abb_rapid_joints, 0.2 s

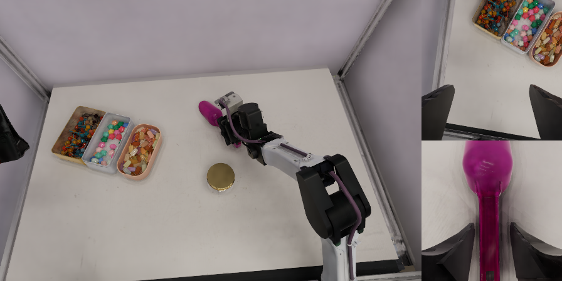R joints 20 125 79 10 -7 -6, 524 -98 27, 71 40 -58, 49 -87 0, 42. L joints 16 88 117 -72 3 5, 331 394 356, 68 12 -72, 18 -98 0, 90. Camera 71 -19 826, 46 -2 -89, -8 -100 -2
T_ROB_R: MoveAbsJ [19.8,125.3,79.3,9.8,-7.2,-6.0], vmax, fine, tool0;
T_ROB_R: g_MoveTo 41.7;
T_ROB_L: MoveAbsJ [15.7,87.9,117.3,-72.1,3.0,4.7], vmax, fine, tool0;
T_ROB_L: g_MoveTo 89.6;

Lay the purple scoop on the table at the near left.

T_ROB_R: MoveAbsJ [20.2,126.7,78.3,11.2,-6.9,-5.9], vmax, fine, tool0;
T_ROB_R: g_MoveTo 0.0;
T_ROB_L: MoveAbsJ [15.7,87.8,117.3,-72.1,3.0,4.7], vmax, fine, tool0;
